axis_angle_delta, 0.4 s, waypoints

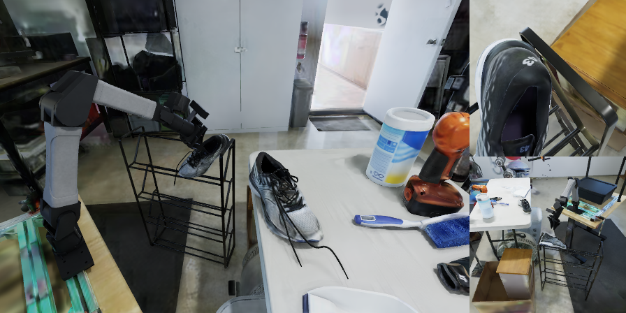R 501 99 -10, 74 3 -67, -14 -97 -19, 34. Camera 70 -602 448, 57 63 -53, 73 -68 -2

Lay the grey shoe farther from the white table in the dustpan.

position: 7.9 1.2 -6.9; rotation: 0.69 -0.61 -0.40 6.6; gripper: 3.5
